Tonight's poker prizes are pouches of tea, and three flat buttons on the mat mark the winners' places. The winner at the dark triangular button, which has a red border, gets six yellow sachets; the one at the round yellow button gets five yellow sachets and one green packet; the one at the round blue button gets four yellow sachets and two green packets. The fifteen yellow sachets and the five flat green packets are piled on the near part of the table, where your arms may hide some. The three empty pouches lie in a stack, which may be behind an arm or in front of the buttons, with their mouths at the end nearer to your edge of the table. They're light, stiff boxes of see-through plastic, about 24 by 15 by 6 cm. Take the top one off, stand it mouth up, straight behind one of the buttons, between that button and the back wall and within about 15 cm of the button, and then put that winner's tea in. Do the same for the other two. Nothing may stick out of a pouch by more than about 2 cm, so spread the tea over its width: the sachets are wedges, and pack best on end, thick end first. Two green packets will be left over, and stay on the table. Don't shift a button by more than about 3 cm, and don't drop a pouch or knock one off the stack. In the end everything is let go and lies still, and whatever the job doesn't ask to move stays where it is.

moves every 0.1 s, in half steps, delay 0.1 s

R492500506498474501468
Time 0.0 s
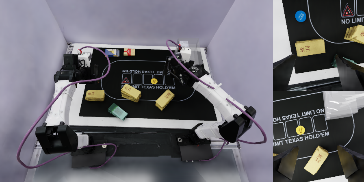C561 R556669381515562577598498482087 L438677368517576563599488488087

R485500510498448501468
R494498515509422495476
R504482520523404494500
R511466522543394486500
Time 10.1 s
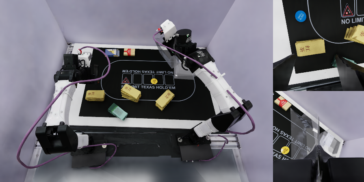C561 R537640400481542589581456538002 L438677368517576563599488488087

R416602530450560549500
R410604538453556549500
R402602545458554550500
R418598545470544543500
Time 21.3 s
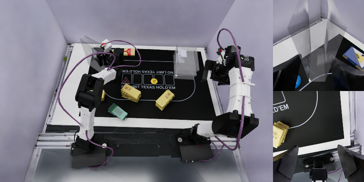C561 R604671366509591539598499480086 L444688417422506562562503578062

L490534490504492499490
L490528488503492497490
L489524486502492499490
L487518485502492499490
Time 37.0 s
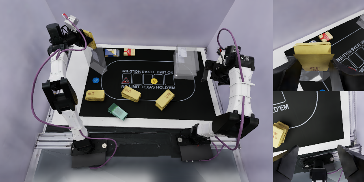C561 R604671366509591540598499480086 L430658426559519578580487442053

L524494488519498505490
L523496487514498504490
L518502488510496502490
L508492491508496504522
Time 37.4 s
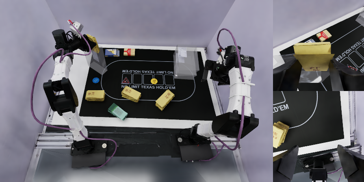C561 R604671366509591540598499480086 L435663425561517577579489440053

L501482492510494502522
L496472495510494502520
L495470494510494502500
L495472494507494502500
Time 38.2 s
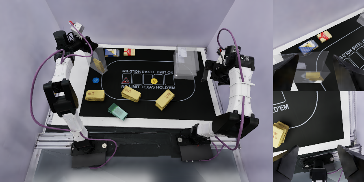C561 R604671366509591540598499480086 L435660423559515579581492441074

L493480423474494516500
L487494394465490529500
L485538372456494557512
L482578362449498576513
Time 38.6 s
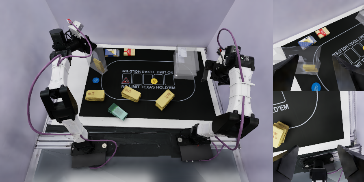C561 R604671366509591540598499480086 L435653411553527580584494446077

L485616362441512592510
L486640361433524602500
L483640366432536603500
L478624370433544602500
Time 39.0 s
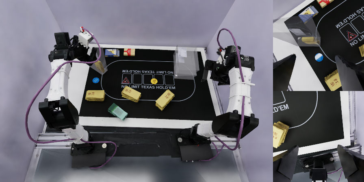C561 R604671366509591540598499480086 L438665394538564567578516440086

L478602379438554598500
L477588387441562595500
L477584397440568591500
L478586401436572586500
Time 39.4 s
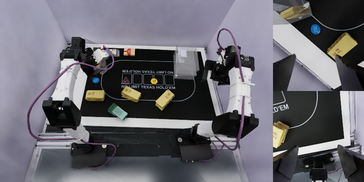C561 R604671366509591540598499480086 L441675381517589542549529418086

L482600406434572580500
L486614411432572574500
L490628428437562559500
L494632445447552546500
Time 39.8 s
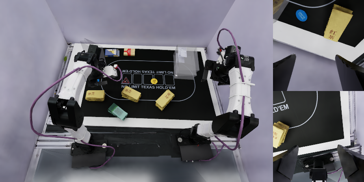C561 R604671366509591540598499480086 L444688371495598520511520403086

L490620456459532529500
L489606465467520517500
L491572479476510509500
L493548488481508505500
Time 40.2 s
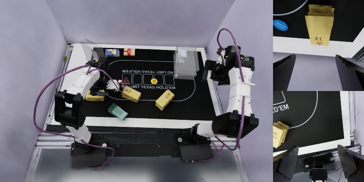C561 R604671366509591540598499480086 L444702366487599508499508400086

L494532489481506505500
L493530485481506505500
L492530481479506507500
L492530481479506507500
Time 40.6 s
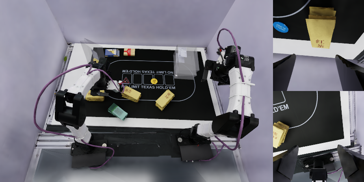C561 R604671366509591540598499480086 L444702367487599509498509400086

L492526481481506505500
L493516482485504504500
L496506485491502502500
L497500487494500502500
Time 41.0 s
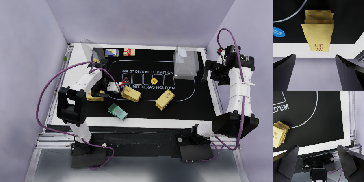C561 R604671366509591540598499480086 L444706366485599504495503400086

L498500491
L498500494
hold
hold
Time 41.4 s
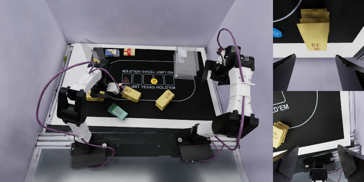C561 R604671366509591540598499480086 L444706365484599502495501400086

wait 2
L504514507503498497500
L506530513505496496500
L507550515505494496500
L509566521505492493500
L510562518505490493500
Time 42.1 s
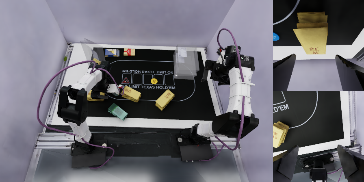C561 R604671366509591540598499480086 L443712364484599499495499400086

L510552518506490495500
L510538515506492495500
L507530512506492495500
L509520511505494493500
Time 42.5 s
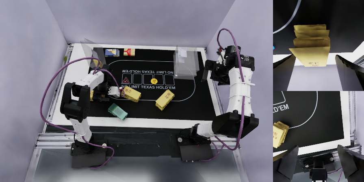C561 R604671366509591540598499480086 L443719365483599498497497400086

L509512511505494493500
L507506512506494495500
L509504511506494495500
L509504511506494495500
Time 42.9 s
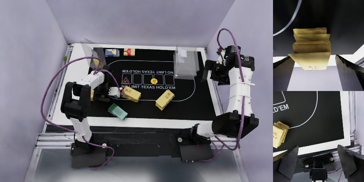C561 R604671366509591540598499480086 L443720365483599498498497400086

L508504509505496493500
L508504509503496495500
L505502506
L503502503
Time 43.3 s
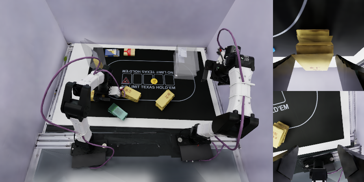C561 R604671366509591540598499480086 L444720366485599499500499400086

hold
L500496503
L500496503
L497496503
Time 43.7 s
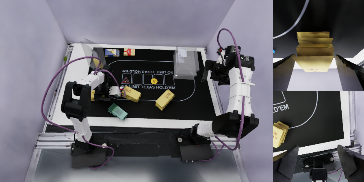C561 R604671366509591540598499480086 L444721366486599499500499400086

L498496504
L500496503
L500496503
L501496502
L500496503
L501496502
hold
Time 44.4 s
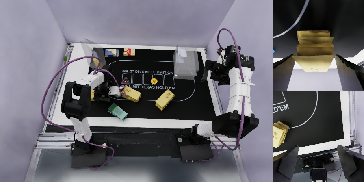C561 R604671366509591540598499480086 L444720366486599499500499400086

hold
hold
hold
L500500500500502500460
L500500500500502500460
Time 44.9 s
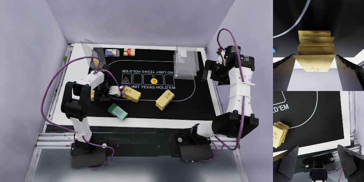C561 R604671366509591540598499480086 L444720366486599499500499400077

L500500500500502500460
L500500500500500500481
L500500500500500500482
L500500500500500500482
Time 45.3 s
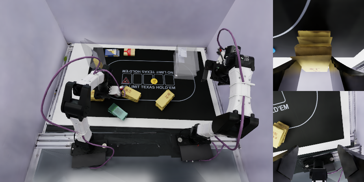C561 R604671366509591540598499480086 L444720366486599499500499400054

L497472484494500502490
L495446468487500503490
L498402473490496498490
L506364482496494493490
L511342520519472469490
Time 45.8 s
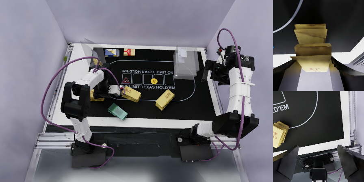C561 R604671366509591540598499480086 L445712365486599496501496400054

L513336547538452448490
L503350563546436431490
L502364571550432422490
L507368577552438415490
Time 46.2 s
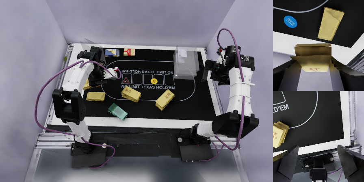C561 R604671366509591540598499480086 L441687376509598518527515405054

L514366587554442411490
L515348599562450405490
L512330612569456401490
L509308617573466400490
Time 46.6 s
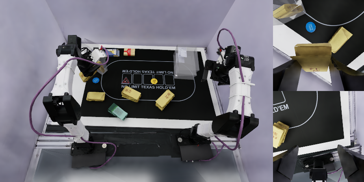C561 R604671366509591540598499480086 L436671386535582546561518422054

L506290620579476401490
L501284618579490407490
L497288616576502414490
L492326626562510431490
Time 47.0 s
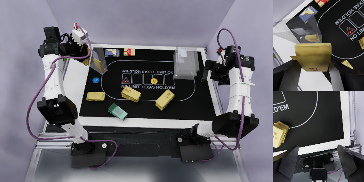C561 R604671366509591540598499480086 L431647400552544574579510439054

L487370641551514445490
L489448634529512466490
L491506619512506480490
L496522586507504489490
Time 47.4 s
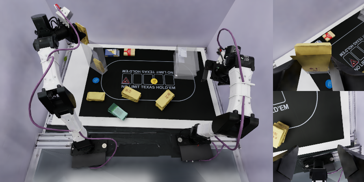C561 R604671366509591540598499480086 L426638420560520578579503439054

L502508568509504495490
L506486542514504499490
L510472525516504500490
L510474512513504500490
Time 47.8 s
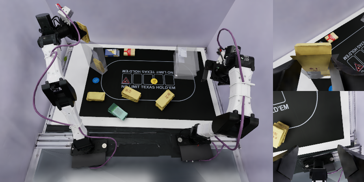C561 R604671366509591540598499480086 L425643427560519578579500439054

L510474510511504501490
L509474511513504503490
L508480509511504501490
L508492509507504499490
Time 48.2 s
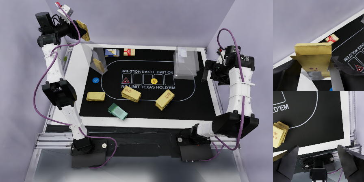C561 R604671366509591540598499480086 L425640427560517578579503439054

L506498508
L502502506
L500504503
hold
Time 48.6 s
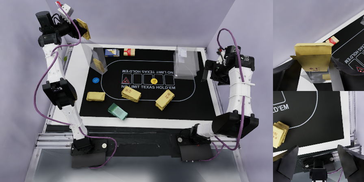C561 R604671366509591540598499480086 L426640429561515578578503438054

hold
hold
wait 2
L498506501505498503490
L497512505511498504490
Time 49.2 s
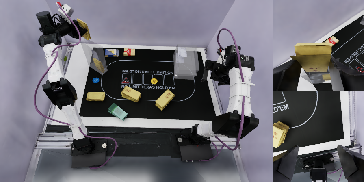C561 R604671366509591540598499480086 L426640429561515577578504437054

L498538504511498504490
L500540497511498504490
L501522492512498505490
L501500494515500506490
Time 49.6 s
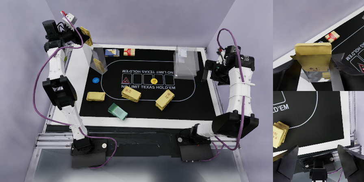C561 R604671366509591540598499480086 L425657431562518576578499437054

L497490503515498506490
L494494508514498504490
L494502508510498502490
L494512508504498502490
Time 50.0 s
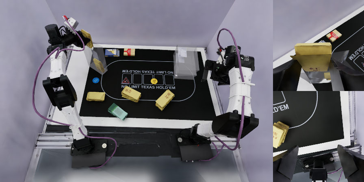C561 R604671366509591540598499480086 L425659432562516577578503437054

L494512505501498502521
L494512502500498500521
L494514502498498501519
L494514502
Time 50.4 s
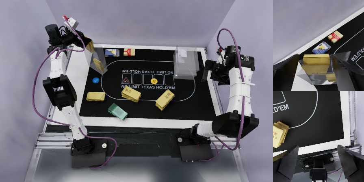C561 R604671366509591540598499480086 L425659432562514578578505437074

L496516501
L496516501
L496516501
L498498478489500499500
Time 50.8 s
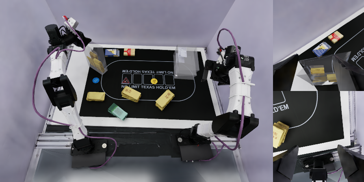C561 R604671366509591540598499480086 L425659432562514578578505437074

L501478455483500498500
L520472405475504508500
L539458362473508520500
L559464324472516539512
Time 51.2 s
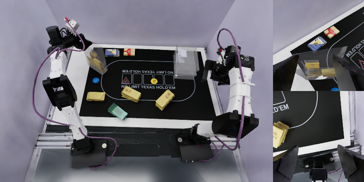C561 R604671366509591540598499480086 L426664426563525574577495436074

L573482305472522551512
L578526306470532564510
L579570310462538570500
L568592319461544579500
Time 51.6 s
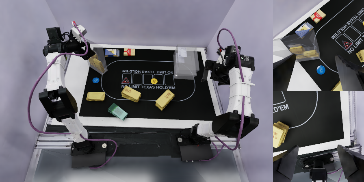C561 R604671366509591540598499480086 L439659401562547563568506427086

L558594319463548585500
L553580322471554591500
L549564324478560593500
L547556331485568595500
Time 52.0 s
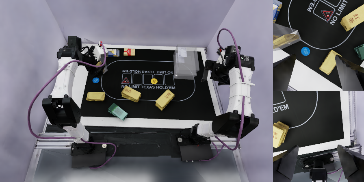C561 R604671366509591540598499480086 L454673379551578536542514410086

L544556339488570595500
L540558348490574594500
L535556357493574592500
L537556369498574585500
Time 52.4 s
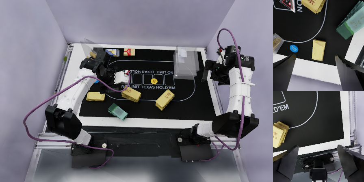C561 R604671366509591540598499480086 L471684356524596515496516401086

L540558376501576580500
L534564400503564563500
L526572422504552549500
L500572453501530533500
